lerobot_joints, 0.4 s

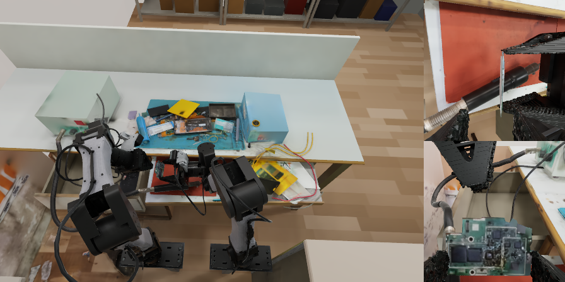R joints 24 106 35 49 -65 -20, 271 135 99, 0 98 -18, 100 -1 -2, 66. L joints 27 87 70 -75 31 24, 260 189 148, 20 -47 -86, 0 -88 48, 36. Camera -85 -36 874, 54 0 -84, 3 -100 2
{"right_j1.pos": 24.0, "right_j2.pos": 106.2, "right_j3.pos": 34.5, "right_j4.pos": 48.9, "right_j5.pos": -64.6, "right_j6.pos": -19.8, "right_grip.pos": 70, "left_j1.pos": 27.3, "left_j2.pos": 87.2, "left_j3.pos": 70.1, "left_j4.pos": -75.2, "left_j5.pos": 30.6, "left_j6.pos": 24.3, "left_grip.pos": 38}

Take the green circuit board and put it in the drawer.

{"right_j1.pos": 24.0, "right_j2.pos": 106.2, "right_j3.pos": 34.5, "right_j4.pos": 48.9, "right_j5.pos": -64.6, "right_j6.pos": -19.8, "right_grip.pos": 53, "left_j1.pos": 26.9, "left_j2.pos": 86.4, "left_j3.pos": 70.3, "left_j4.pos": -76.3, "left_j5.pos": 31.7, "left_j6.pos": 24.3, "left_grip.pos": 38}
